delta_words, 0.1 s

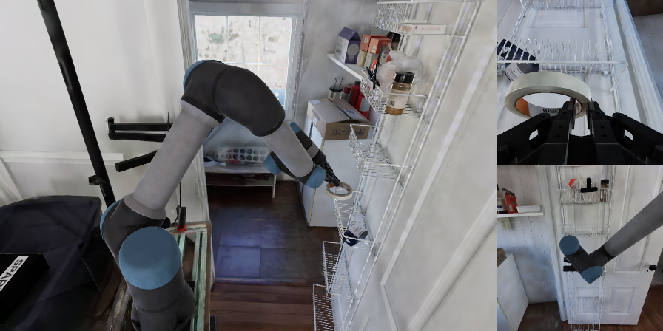R 356 589 841, 71 70 -12, 16 1 99, 13. Camera 672, 1 53 85, 100 -2 0

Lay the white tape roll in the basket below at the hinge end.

R right 6 down 4 tipaway 0 close 13
